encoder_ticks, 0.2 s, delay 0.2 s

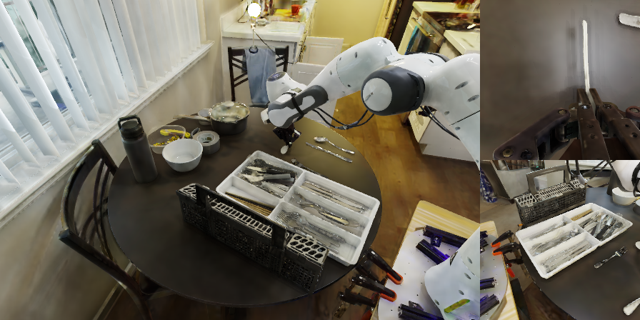R joints -20 58 0 -73 -18 127 -101, 667 -305 27, -13 -24 -96, -99 -5 15, 6. Camera 221 557 731, 50 -58 -64, -77 -64 -1
1823,2709,2043,1222,1838,3493,898,6

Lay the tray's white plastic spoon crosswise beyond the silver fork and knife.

1814,2720,2049,1231,1849,3503,898,0
